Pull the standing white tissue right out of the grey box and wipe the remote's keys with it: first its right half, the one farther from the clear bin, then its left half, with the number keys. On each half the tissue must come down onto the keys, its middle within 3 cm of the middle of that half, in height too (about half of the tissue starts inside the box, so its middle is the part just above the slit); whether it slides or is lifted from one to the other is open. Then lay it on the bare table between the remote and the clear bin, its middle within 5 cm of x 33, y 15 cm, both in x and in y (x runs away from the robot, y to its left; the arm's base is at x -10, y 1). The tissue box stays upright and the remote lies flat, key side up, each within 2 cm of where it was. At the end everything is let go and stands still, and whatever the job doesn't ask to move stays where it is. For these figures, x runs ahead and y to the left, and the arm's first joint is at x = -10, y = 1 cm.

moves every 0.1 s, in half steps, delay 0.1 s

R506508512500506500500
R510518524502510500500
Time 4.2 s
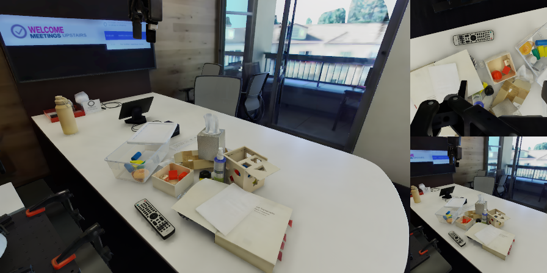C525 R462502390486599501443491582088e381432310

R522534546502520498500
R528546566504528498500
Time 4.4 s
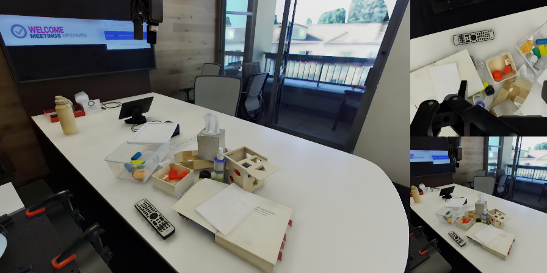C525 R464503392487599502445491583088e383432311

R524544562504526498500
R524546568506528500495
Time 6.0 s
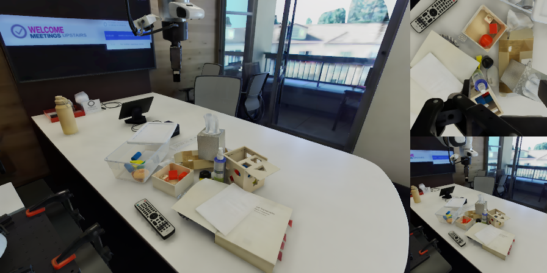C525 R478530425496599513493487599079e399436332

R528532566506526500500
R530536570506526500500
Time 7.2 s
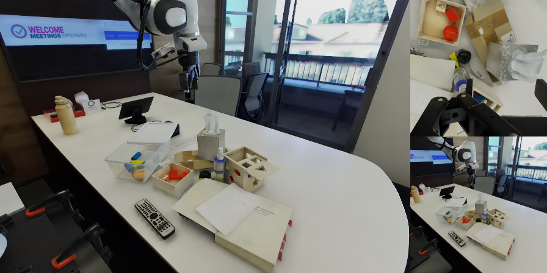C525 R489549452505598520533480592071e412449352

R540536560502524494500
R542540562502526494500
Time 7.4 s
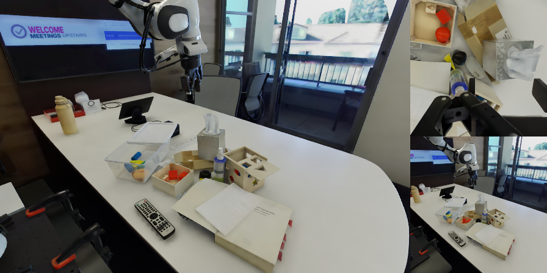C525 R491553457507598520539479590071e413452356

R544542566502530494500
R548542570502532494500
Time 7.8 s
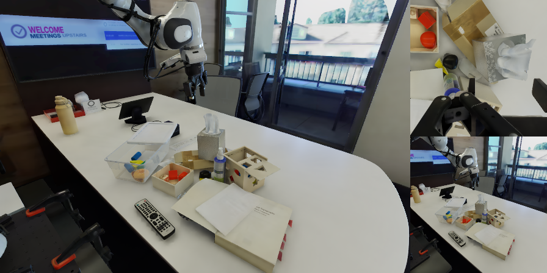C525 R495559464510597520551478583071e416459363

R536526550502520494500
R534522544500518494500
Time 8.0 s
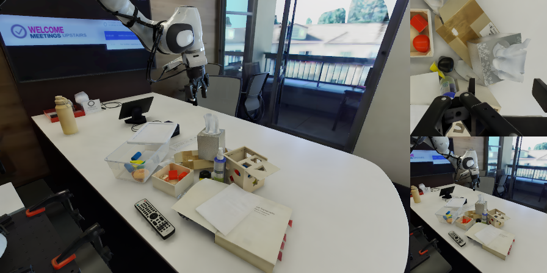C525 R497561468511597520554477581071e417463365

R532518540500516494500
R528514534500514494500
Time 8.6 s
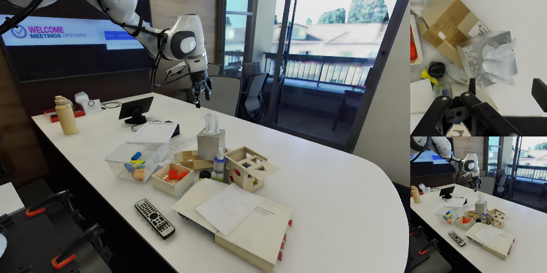C525 R500565473514597521560475576066e419469370

R518508520498510496500
R514506516498508496500
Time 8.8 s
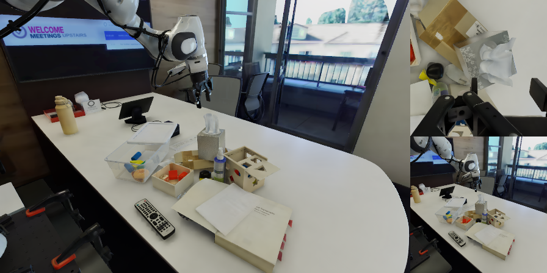C525 R501566474515597521561475575066e419470371

R512502510498504498500
R510500506
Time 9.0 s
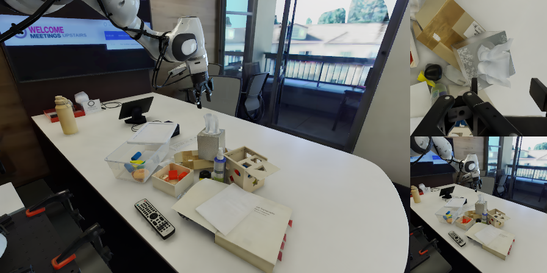C525 R501566475515597521562474574066e419471371

R510496502
R508496502
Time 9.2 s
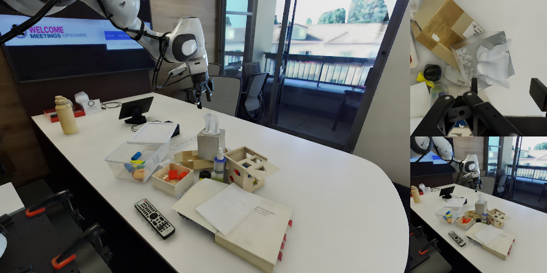C525 R501567476515597521562474574066e419472372

R508496500
R506498500
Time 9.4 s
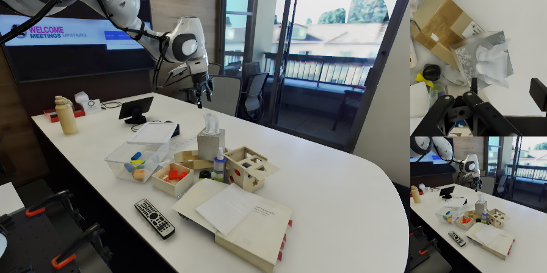C525 R502566476516596521562474574066e419472372

hold
hold
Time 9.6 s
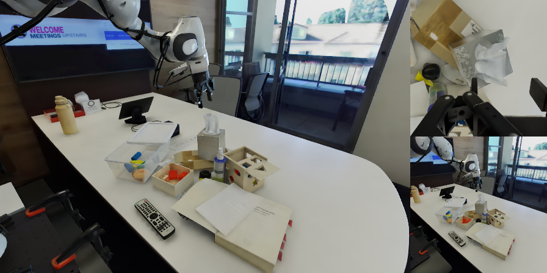C525 R502566476516597520563474573066e419473372

hold
hold
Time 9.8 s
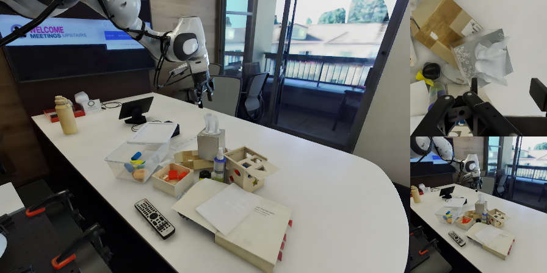C525 R502566476516597520563474573066e419473372

hold
hold
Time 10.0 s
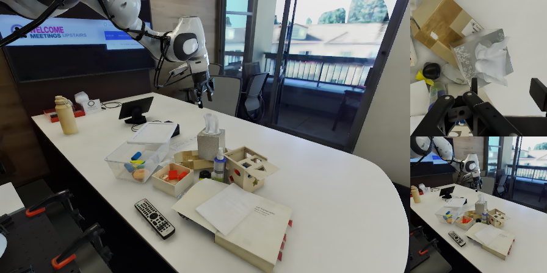C525 R502566476516597520563475574066e419473372

hold
R502508500
R504516502
R508534506500502498500
R512548512
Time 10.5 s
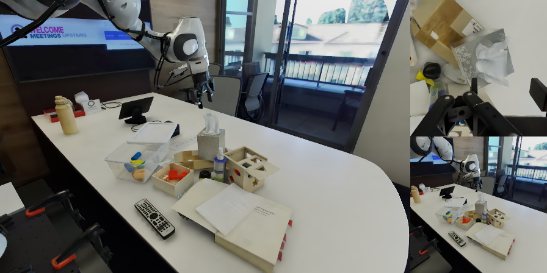C525 R502567476516597519563475574066e420474372

R518558516502504498500
R520558520504502496500
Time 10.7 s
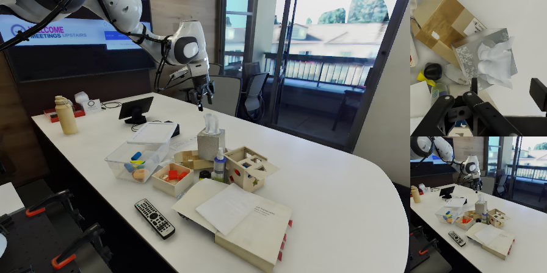C525 R503571476516597518564476573066e420476373

R522552522506502496500
R520534522506502496500
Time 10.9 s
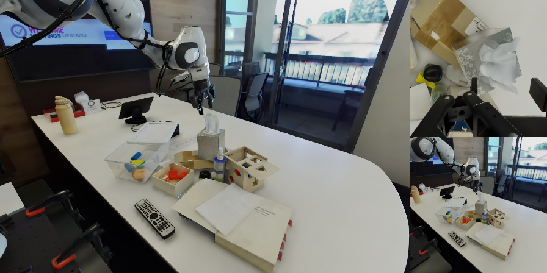C525 R503575476516597517564477573066e421479375

R518526520508502496500
R518520520508502496500
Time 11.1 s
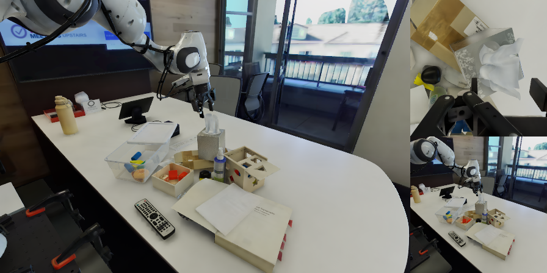C525 R504579477516597517564476573066e422482376

R518518516508502496500
R516518516506502498500
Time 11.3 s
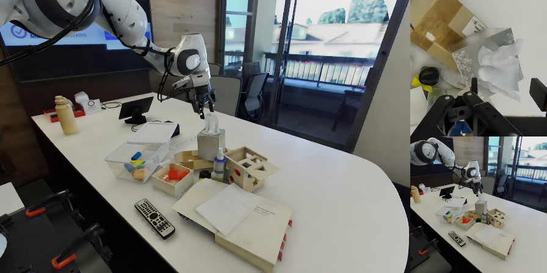C525 R505580477517597517564476573066e422483376

R516518514506500498500
R516518516508500498500
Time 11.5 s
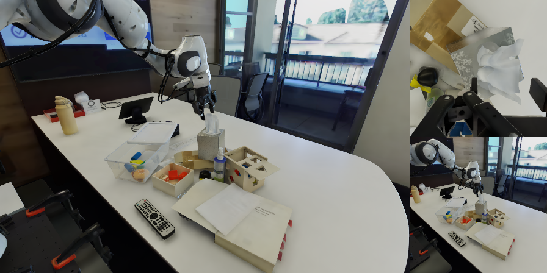C525 R505582478517597517565476572066e422484377

R514520514508500498500
R514514512508502498500
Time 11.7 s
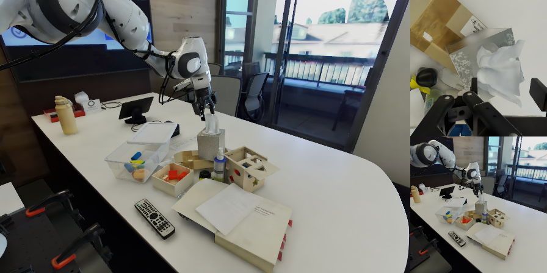C525 R505583478517597517564476572066e422485377

R512508512508502498460
R512502512508500498460
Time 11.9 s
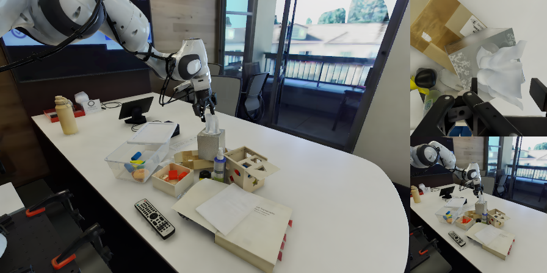C525 R506584478518597517565475572063e423486377

R510500510508500498460
R510498510506500500460
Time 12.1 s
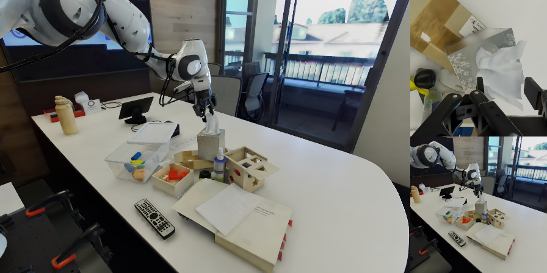C525 R506584479518597518565475572044e423487377

R510500508506500500460
R508500506506500500466
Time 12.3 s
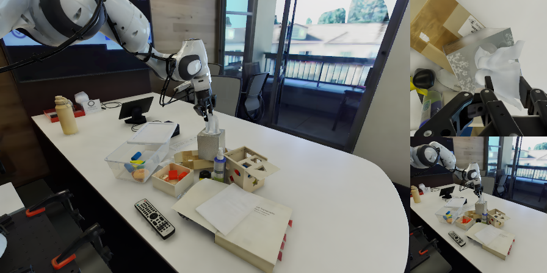C525 R506584479518597518564474572030e423487377

R504502506506500500476
R498502506504500502485
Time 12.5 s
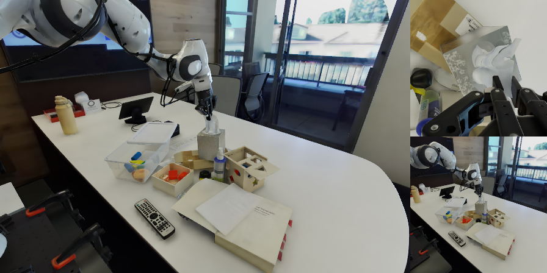C525 R507584479519596519564473572011e423487377

R494502504502500502495
R494500502
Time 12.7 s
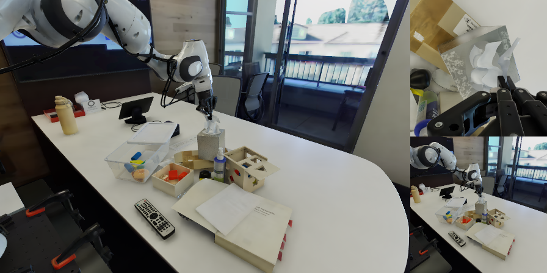C525 R508584479519596520565473571003e423487377

R496498500
hold
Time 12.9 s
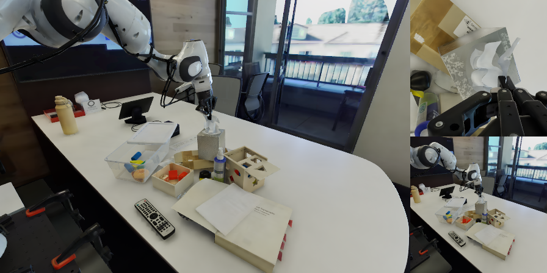C525 R507584480519596520565473571002e423488377

hold
hold
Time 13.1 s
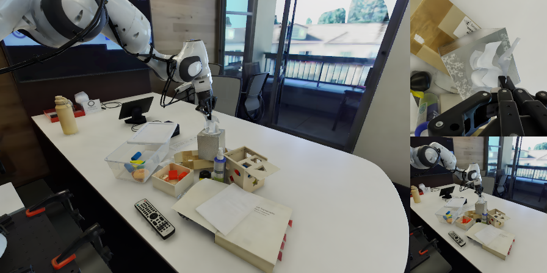C525 R507584480518596520565473571002e423488377

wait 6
R498490498
R498480498
R498458498
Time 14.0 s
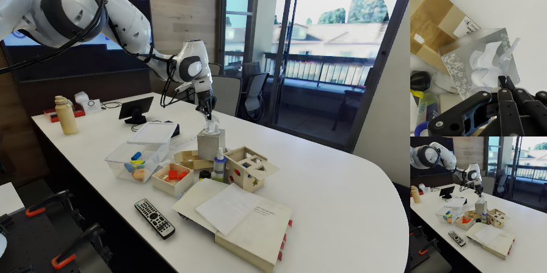C525 R507584480519596520565472571002e423487377

R498442498
R494412492
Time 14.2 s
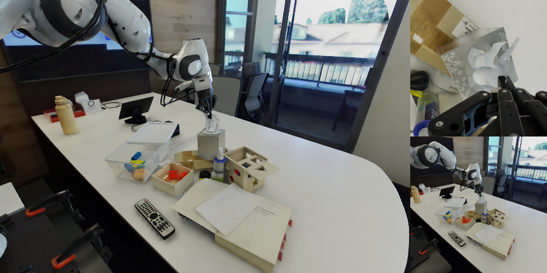C525 R508581481519596522564471571002e423486377

R490390486
R484376474494500504498
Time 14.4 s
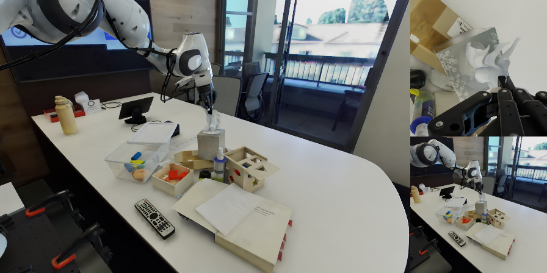C525 R508576482520595523564470571002e423484376

R478372464494500504498
R470402436488490504498
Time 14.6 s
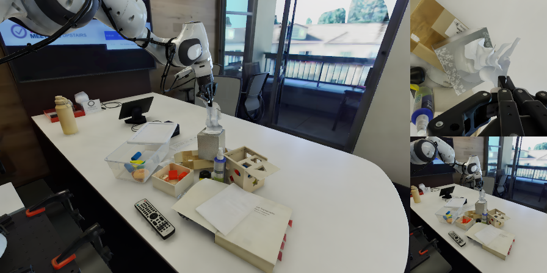C525 R508566482519595524564469571002e422480375

R462436410484482504498
R464472416484484504498
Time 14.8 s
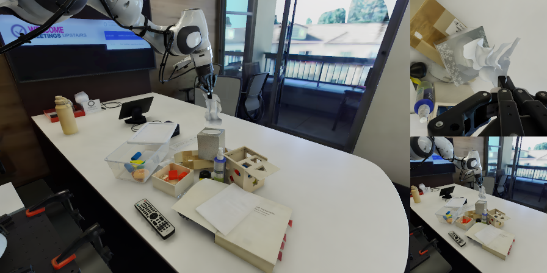C525 R507558480519595524562470572002e420474372

R462500404484480502498
R460516396482478502498
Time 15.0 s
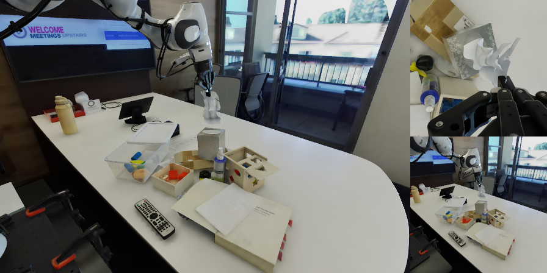C525 R505555475517596522559472576002e419469370

R460524388482474502498
R470516408486478500498
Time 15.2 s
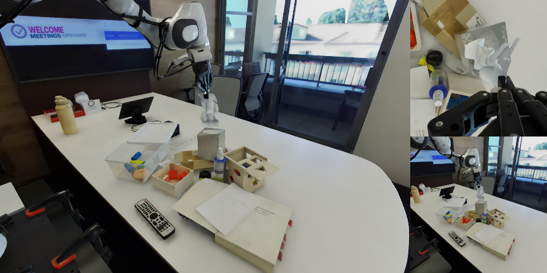C525 R502557467514597518553477582002e417464366

R470514406488478498498
R466514404488476498498
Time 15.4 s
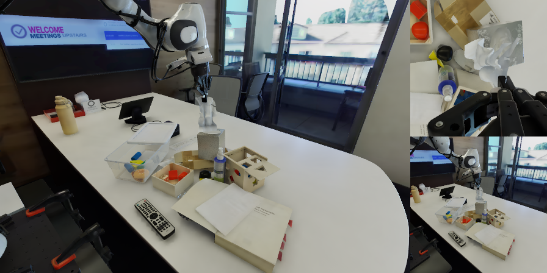C525 R501559462512598517549479585002e416461364

R462518396486472496498
R468512412488476496498
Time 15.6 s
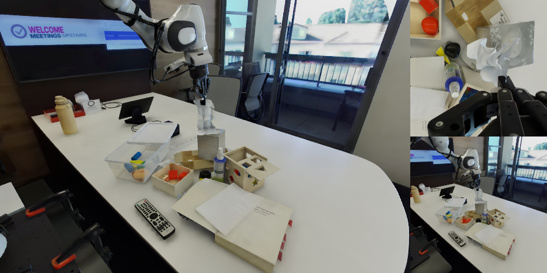C525 R499560457512598515544481588002e416459362

R468510410488476496498
R468512406488474498498
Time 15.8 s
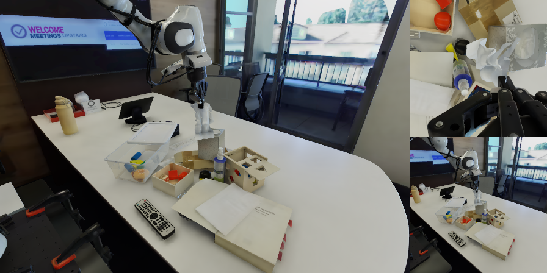C525 R496562450510599513538484591002e414455359

R466514398486472498498
R474510414490476496498
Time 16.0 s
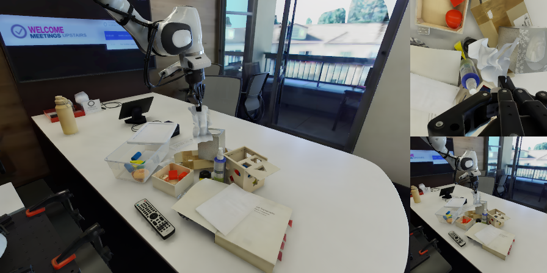C525 R494564444509599511531487594002e413453356

R472510412490476496498
R470512410488474496498
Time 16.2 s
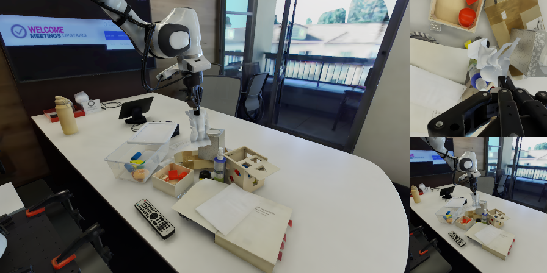C525 R493566439509599510526489596002e412450354

R468516400486472496498
R474510418490476496498
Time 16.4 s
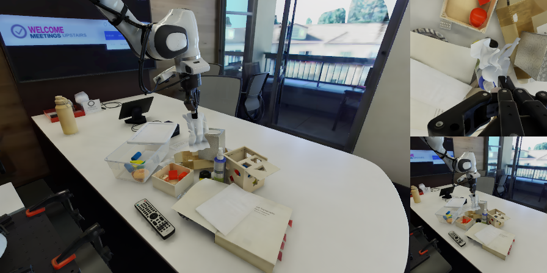C525 R491567434508599508521491597002e412449352

R474512416490476496498
R474514412490474496498
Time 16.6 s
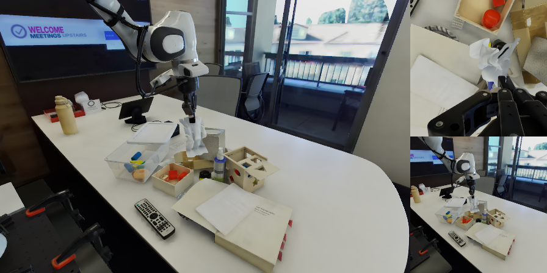C525 R488569427507600505514494599002e411447349

R472518404488470496498
R478514420490476496498
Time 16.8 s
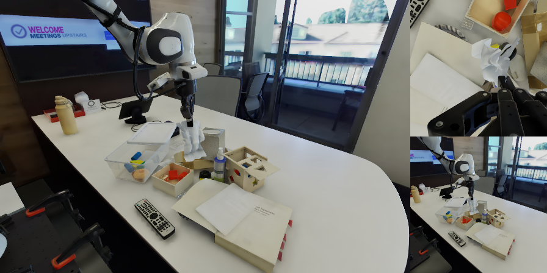C525 R487571423507600504509496600002e410446347

R478516420490476496498
R478518418488474496498
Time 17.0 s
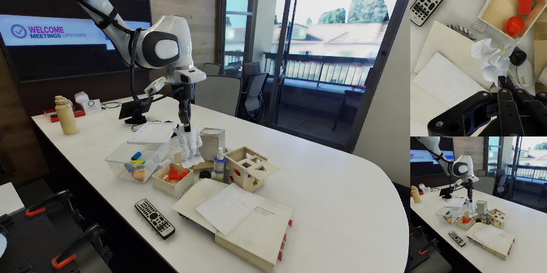C525 R485573417507600502502498600002e409444345

R476524410488470496498
R482518426490476496498
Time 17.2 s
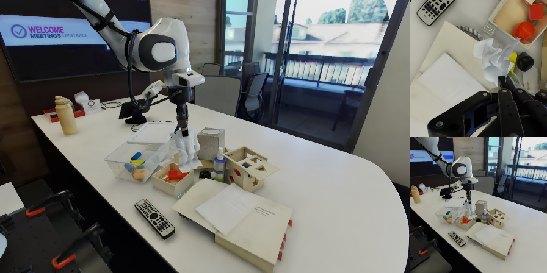C525 R483575412506600500496501600002e409443344

R484520424490476496498
R484524422490474494498
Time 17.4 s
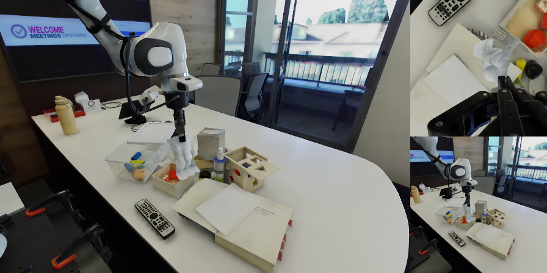C525 R481578406506600498490503599002e408442342

R482530414488470494498
R486522428490476496498
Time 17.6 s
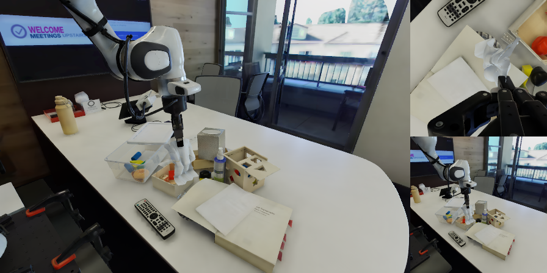C525 R479581402507600496483505598002e408442341

R486526428490474496498
R486528426490472496498
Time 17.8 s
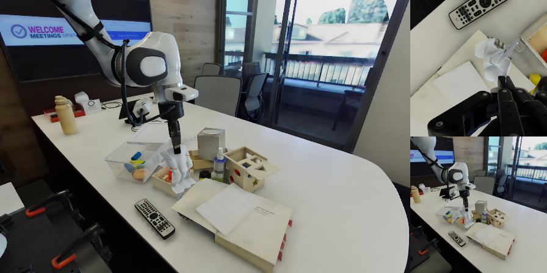C525 R477584396507600493477508597002e408442341

R486536420488470496498
R488528432490476496498
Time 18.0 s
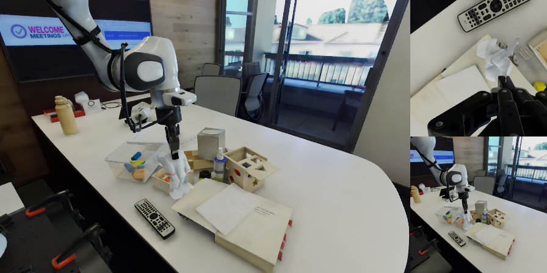C525 R475588390507599491469511594002e408441340

R490530434490476496498
R490536432490472496498
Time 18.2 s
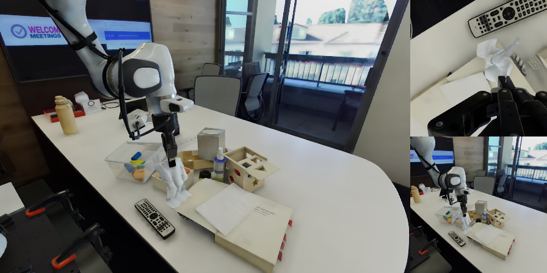C525 R474590386508599489465513593002e408441340

R490542428490470496498
R492538438492476496498
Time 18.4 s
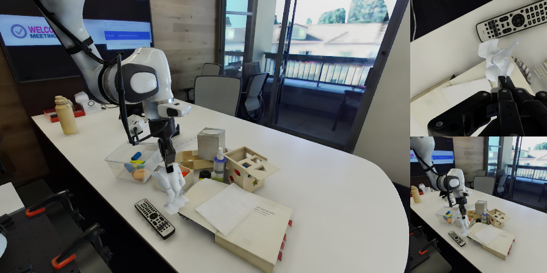C525 R472594380509599487457516589002e409442339

R494536444492478496498
R498532454492480496498
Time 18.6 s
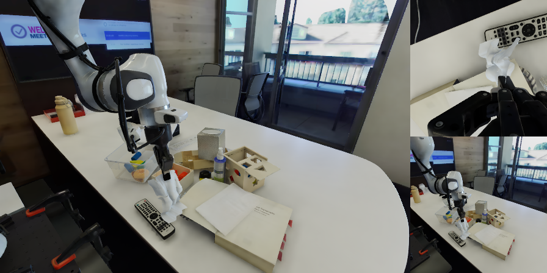C525 R470597376510598485452518586002e409442339

R502528460494482498498
R502526466494484498498
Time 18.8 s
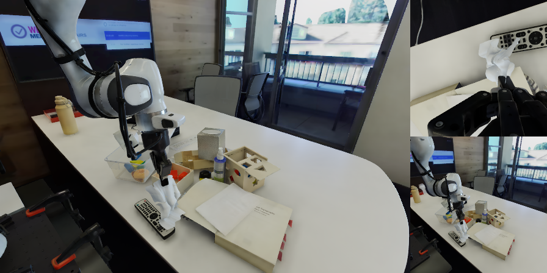C525 R470598373510598484450519584002e410442340

R504522472496486498498
R506518478496488496498
